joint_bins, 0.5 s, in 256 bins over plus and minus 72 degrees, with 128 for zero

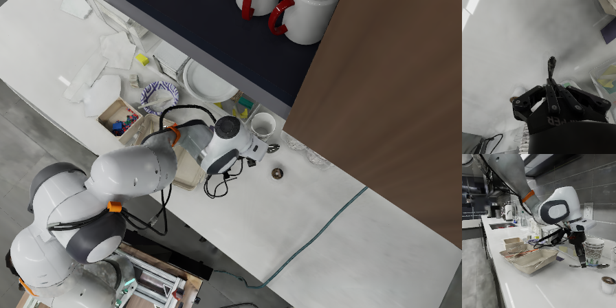R joints -2 26 -23 -116 4 155 28, 596 -289 49, 17 -20 -96, 80 60 1, 8. Camera 270 -346 1125, 26 11 -96, 39 -92 0

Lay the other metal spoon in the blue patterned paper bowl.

150 114 124 126 123 100 191 0
